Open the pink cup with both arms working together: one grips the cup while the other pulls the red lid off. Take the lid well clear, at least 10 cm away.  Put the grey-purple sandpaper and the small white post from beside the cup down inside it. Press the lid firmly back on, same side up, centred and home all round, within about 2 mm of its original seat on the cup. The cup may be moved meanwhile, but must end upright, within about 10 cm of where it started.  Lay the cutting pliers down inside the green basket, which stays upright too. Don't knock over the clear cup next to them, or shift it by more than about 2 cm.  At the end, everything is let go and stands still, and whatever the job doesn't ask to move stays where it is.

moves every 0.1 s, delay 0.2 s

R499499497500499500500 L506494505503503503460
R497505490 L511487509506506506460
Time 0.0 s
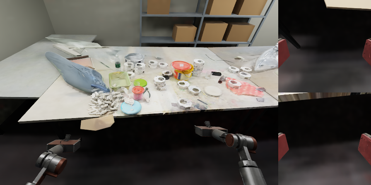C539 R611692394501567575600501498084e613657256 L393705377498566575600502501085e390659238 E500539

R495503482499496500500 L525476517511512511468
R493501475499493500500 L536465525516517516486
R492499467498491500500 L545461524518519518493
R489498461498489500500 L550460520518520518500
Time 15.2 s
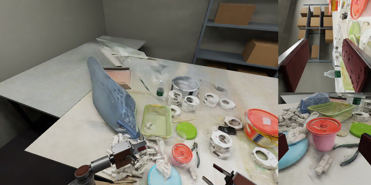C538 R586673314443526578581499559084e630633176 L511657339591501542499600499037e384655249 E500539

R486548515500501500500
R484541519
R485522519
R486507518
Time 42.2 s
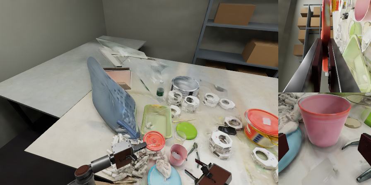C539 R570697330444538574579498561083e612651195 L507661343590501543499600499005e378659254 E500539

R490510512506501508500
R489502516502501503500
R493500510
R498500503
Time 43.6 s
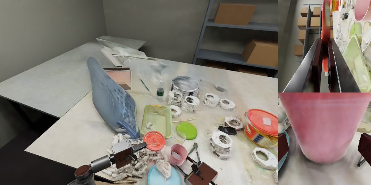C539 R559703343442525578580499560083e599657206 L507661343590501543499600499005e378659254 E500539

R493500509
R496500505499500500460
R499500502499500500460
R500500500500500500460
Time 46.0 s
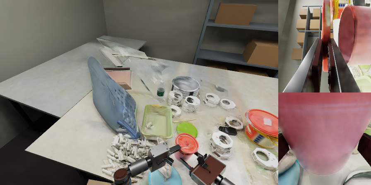C539 R562682341442525578580500560083e608654200 L549660339590501543499600499005e417660255 E500539

L500507499
L501513498
L501513497500500500496
L501510498
L501508499
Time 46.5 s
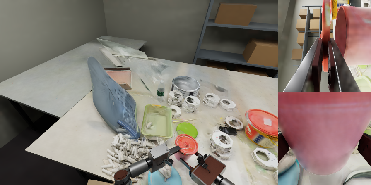C539 R562682341442525578580500560083e608654200 L549663339590501543499600500005e419660252 E500539

L500506500
L500503500
hold
hold
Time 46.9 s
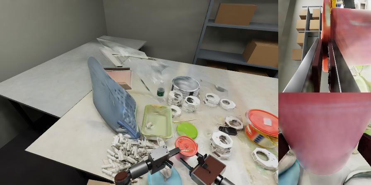C539 R563682341442525578580500559083e608654200 L549666338590501543499600500005e421660250 E500539

hold
L500500500500500500518
L500500500500500500518
L500500500500500500509
hold
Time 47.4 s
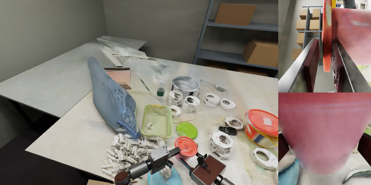C539 R563683340443526578580500559083e608654200 L550665338590500543499600500022e421660250 E500539

hold
hold
L491500496
L482500492
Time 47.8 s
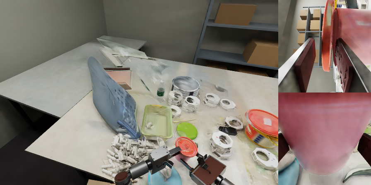C539 R563683340443526578580500559083e608654200 L550665338590500543499600500022e419660249 E500539

L465501491501500500540
L452498493501500500540
R498509502 L441496504500500500540
R496518504 L435494514500500500523
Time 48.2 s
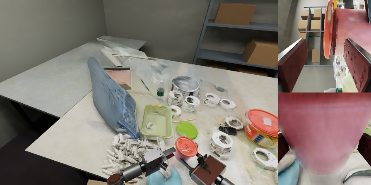C539 R563683340443526578580500559083e607654201 L537664335590500543500600501062e407662248 E500539

R492532507 L436492518501500501510
R489542509 L438492518e442492513
R492537507 L455494512
R496528504 L471497507
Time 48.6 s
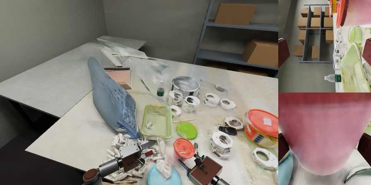C539 R561695343443526578580499560083e603656204 L510662342590500543500600500084e386661250 E500539

R499518501 L487498503
R499510501 L496500501
R500505500500501500514
hold
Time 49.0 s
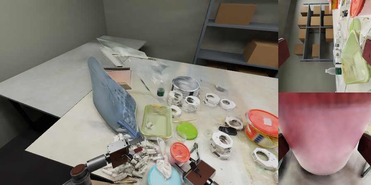C539 R559703344442526578580499560083e597657208 L502661344590501543499600500084e377659252 E500539

hold
hold
hold
hold
